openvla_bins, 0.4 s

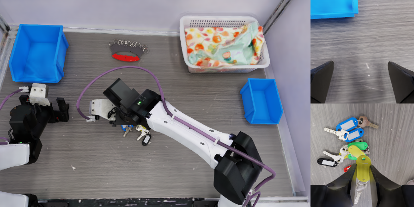R -79 37 790, -34 9 93, 1 -99 10, 21. L -374 0 862, 5 -68 74, 100 8 1, 89. Camera 849, 7 -41 -91

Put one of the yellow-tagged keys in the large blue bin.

188 113 120 123 139 176 42 152 141 101 70 122 140 215
